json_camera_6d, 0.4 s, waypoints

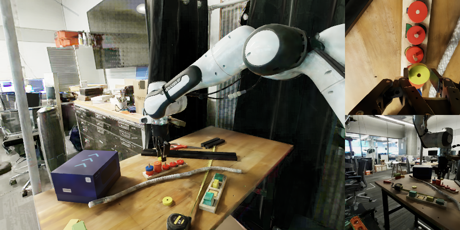R -49 197 844, 5 97 24, 49 18 -85, 35. Camera 471, -5 -97 -25
{"arm": {"position": [-0.049, 0.197, 0.844], "rotation": [0.868, -0.163, 0.469, 0.494, 0.184, -0.850], "gripper": 0.035}}

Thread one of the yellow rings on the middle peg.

{"arm": {"position": [-0.038, 0.200, 0.851], "rotation": [0.866, -0.162, 0.473, 0.498, 0.188, -0.847], "gripper": 0.000}}
